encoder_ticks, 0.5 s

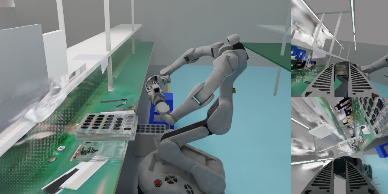R joints -10 -54 -113 -74 156 -60 51, 257 -2 298, 20 96 20, -31 25 -92, 33. L joints 27 70 108 -105 -86 -50 -35, 248 27 307, 43 -86 27, -90 -38 21, 41. Base. Camera -70 1716 833, 19 -92 -34, -98 -20 0
1935,1438,766,1209,3825,1366,2625,33,2354,2839,3272,848,1074,1477,1653,41,0,0,2048

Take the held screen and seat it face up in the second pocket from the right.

1935,1436,767,1207,3825,1367,2623,27,2354,2839,3272,848,1074,1477,1653,55,0,0,2048
